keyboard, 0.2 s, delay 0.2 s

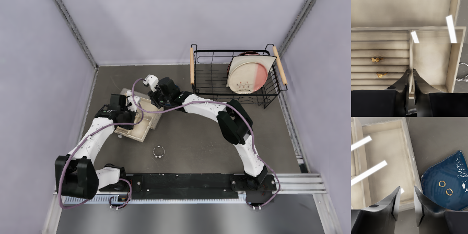R -140 823 553, -71 51 48, 56 0 83, 26. L -243 841 423, 17 87 46, 93 0 -36, 7. Camera 946, -3 88 48, 100 3 0

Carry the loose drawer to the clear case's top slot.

L> d2 w7 x4
